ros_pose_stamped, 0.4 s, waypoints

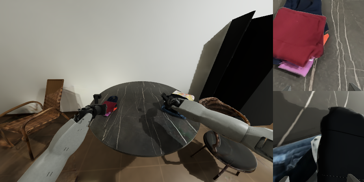R 816 -234 123, 84 -3 -54, 35 -73 59, 50. L 643 324 201, 87 -1 -49, 0 -100 1, 50. Base. Camera 149 62 608, 88 1 -47, 1 -100 -1
right_pose: {position: {x: 0.8163, y: -0.2336, z: 0.1232}, orientation: {x: 0.819, y: 0.318, z: 0.438, w: 0.191}}
right_gripper: {position: 0.0497}
left_pose: {position: {x: 0.6426, y: 0.3239, z: 0.2010}, orientation: {x: 0.862, y: 0.001, z: 0.507, w: 0.005}}
left_gripper: {position: 0.0498}
base: {forward: 0.0000, left: 0.0000, turn_left: 0.000}

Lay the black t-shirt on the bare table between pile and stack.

right_pose: {position: {x: 0.8372, y: -0.2508, z: 0.1226}, orientation: {x: 0.811, y: 0.311, z: 0.449, w: 0.209}}
right_gripper: {position: 0.0092}
left_pose: {position: {x: 0.6427, y: 0.3238, z: 0.2012}, orientation: {x: 0.862, y: 0.001, z: 0.508, w: 0.006}}
left_gripper: {position: 0.0497}
